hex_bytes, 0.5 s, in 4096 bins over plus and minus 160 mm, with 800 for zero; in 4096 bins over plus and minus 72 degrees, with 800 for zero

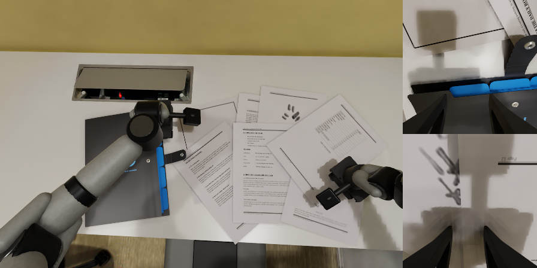R 355 785 93, -1 100 0, -56 0 83, 32. L -141 729 241, -1 100 -2, 3 -2 -100, 43. Camera 801, -4 95 30, 100 5 0

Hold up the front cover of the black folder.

8037FB802800800800A5761E55389D7FA80772C0C8
